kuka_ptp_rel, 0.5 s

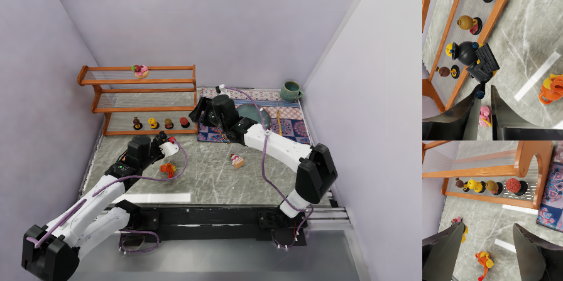R joints 42 96 75 -3 7 43, 372 38 239, 75 52 -40, 22 -78 -59, 68. L joints -25 51 30 -13 -3 46, 277 216 150, 78 -30 -54, -62 -48 -62, 14. Camera -122 8 859, 52 -2 -86, -2 -100 2

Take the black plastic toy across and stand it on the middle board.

R: PTP_REL {A1 -0.13, A2 0.06, A3 0.40, A4 -0.58, A5 -0.17, A6 0.01}
R: GRIP(67.8)
L: PTP_REL {A1 1.42, A2 8.28, A3 -1.43, A4 19.13, A5 12.23, A6 2.16}
L: GRIP(0.0)
